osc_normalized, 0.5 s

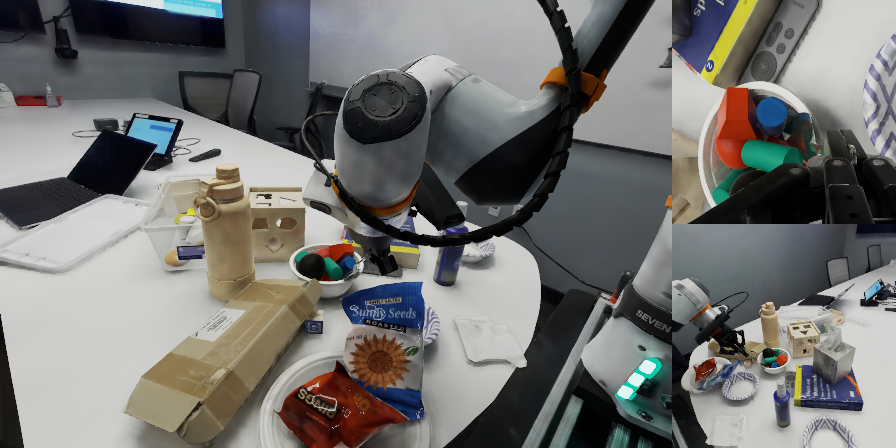R 379 158 148, 37 -52 -77, -81 22 -54, 3. Camera 69 566 444, 63 -64 -43, -69 -72 6

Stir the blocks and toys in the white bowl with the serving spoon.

[0.152, -0.001, 0.241, 0.122, 0.378, -0.012, 1.00]
